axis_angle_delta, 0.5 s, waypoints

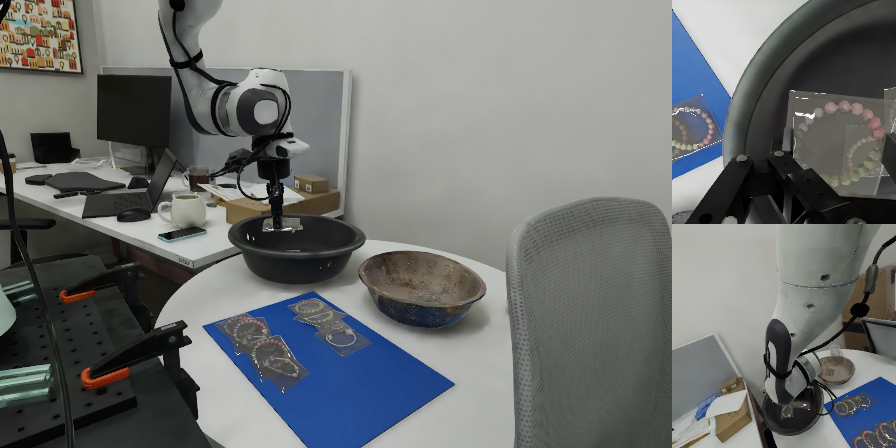R 576 260 151, 8 1 -100, 50 86 5, 65. Camera 82 -538 447, 62 73 -30, 77 -63 5

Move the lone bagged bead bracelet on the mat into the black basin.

position: 2.9 6.5 -11.4; rotation: 0.00 -0.07 1.00 12.8; gripper: 2.5
